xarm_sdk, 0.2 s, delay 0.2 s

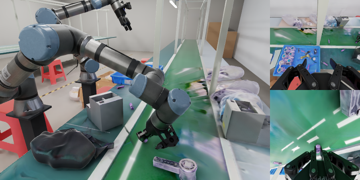R 689 -324 8, -44 35 -83, -62 -78 0, 18. L 372 363 440, 50 2 -86, 3 -100 -1, 88. Camera 835 -917 477, -29 89 -36, 95 31 1
right.set_servo_cartesian([689.3, -324.3, 8.3, -179.7, 34.1, -38.4])
right.set_gripper_position(172)
left.set_servo_cartesian([372.1, 362.9, 440.0, -179.7, -30.1, 1.4])
left.set_gripper_position(850)

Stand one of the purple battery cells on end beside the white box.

right.set_servo_cartesian([689.6, -322.7, 39.9, -182.1, 30.3, -41.7])
right.set_gripper_position(0)
